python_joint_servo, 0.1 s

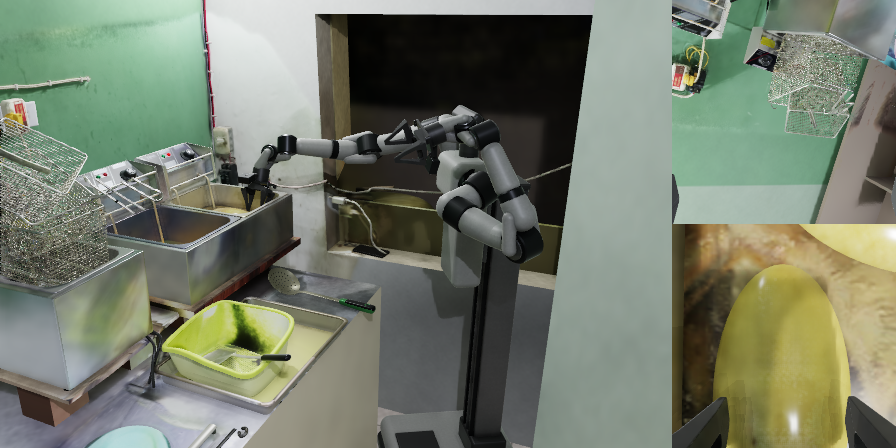R joints -67 13 -28 -50 -17 42 -81, 647 -155 132, 19 33 -93, 88 -48 1, 49. L joints 25 76 123 -134 23 -47 -87, 272 247 413, 94 1 -34, -11 95 -29, 89. Camera 582 1734 760, -10 -93 -34, -99 11 0
right.servo_j([-1.168, 0.228, -0.483, -0.866, -0.305, 0.735, -1.417])
right.gripper.move(0.049)
left.servo_j([0.443, 1.319, 2.153, -2.344, 0.408, -0.818, -1.520])
left.gripper.move(0.089)

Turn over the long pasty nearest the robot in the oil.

right.servo_j([-1.125, 0.226, -0.487, -0.872, -0.299, 0.728, -1.384])
right.gripper.move(0.050)
